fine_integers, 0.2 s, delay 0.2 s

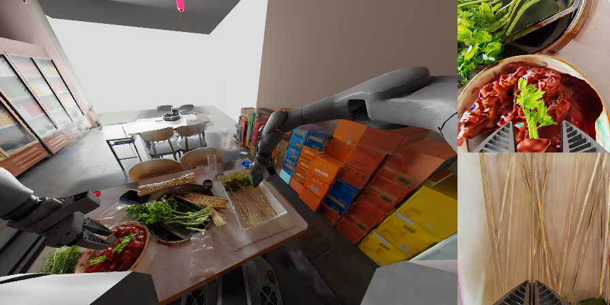R 413 -142 123, 14 6 -99, -28 96 1, 2. L 132 465 148, 16 -22 -96, -80 -60 1, 44. Base. Camera -120 26 664, 86 -3 -51, -3 -100 0
41267,-14235,12342,-4284,29655,529,202,13214,46471,14849,26761,-13357,3664,4372,0,0,0

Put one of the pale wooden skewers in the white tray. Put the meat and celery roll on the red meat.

43778,-14064,9374,-4939,29573,522,41,13215,46469,14848,26758,-13362,3668,4452,0,0,0
